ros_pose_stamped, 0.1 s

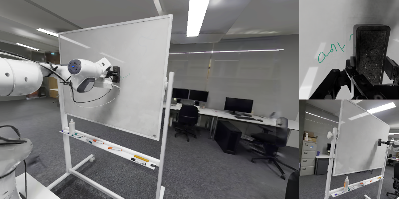R 557 -158 700, 99 16 -2, -16 99 0, 51. Camera -76 -698 669, 92 34 -19, 36 -93 8
pose: {position: {x: 0.5569, y: -0.1579, z: 0.6999}, orientation: {x: -0.056, y: 0.712, z: 0.057, w: 0.698}}
gripper: {position: 0.0514}

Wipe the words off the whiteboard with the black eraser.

pose: {position: {x: 0.5593, y: -0.1602, z: 0.6999}, orientation: {x: -0.054, y: 0.714, z: 0.052, w: 0.696}}
gripper: {position: 0.0136}
